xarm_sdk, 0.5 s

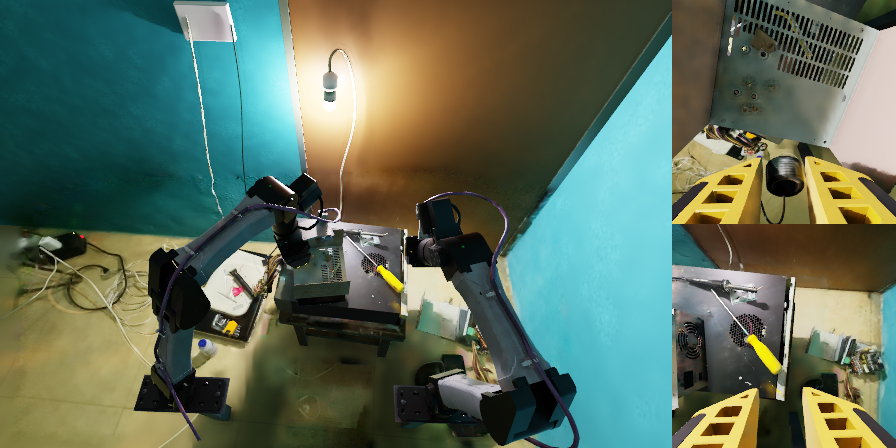R 296 -244 227, 51 2 -86, 4 -100 0, 26. L 297 46 170, -3 -16 -99, -91 -41 10, 24. Camera -128 -43 961, 56 0 -83, 3 -100 2
right.set_servo_cartesian([295.7, -243.9, 227.4, 179.8, -30.8, 2.4])
right.set_gripper_position(237)
left.set_servo_cartesian([297.2, 46.1, 169.7, 174.2, -7.6, -64.7])
left.set_gripper_position(223)

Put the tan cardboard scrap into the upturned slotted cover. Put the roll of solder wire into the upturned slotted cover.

right.set_servo_cartesian([289.6, -241.8, 208.5, 180.0, -27.0, 4.0])
right.set_gripper_position(241)
left.set_servo_cartesian([305.7, -9.2, 139.0, 178.5, -6.7, -79.6])
left.set_gripper_position(191)
